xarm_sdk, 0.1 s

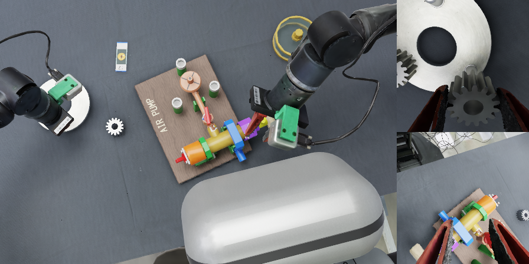R 274 -70 245, -37 52 -77, 48 82 32, 29. L 444 330 71, 1 -1 -100, -83 -55 0, 42. Camera 166 75 1037, 17 -5 -98, -26 -96 0
right.set_servo_cartesian([273.9, -69.8, 244.7, 157.2, -33.1, 162.7])
right.set_gripper_position(273)
left.set_servo_cartesian([443.8, 329.7, 71.3, -179.9, -0.4, -56.3])
left.set_gripper_position(391)

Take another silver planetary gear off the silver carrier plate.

right.set_servo_cartesian([274.0, -69.6, 244.7, 157.2, -33.1, 162.7])
right.set_gripper_position(278)
left.set_servo_cartesian([444.6, 329.7, 73.6, -179.8, -0.4, -56.0])
left.set_gripper_position(0)
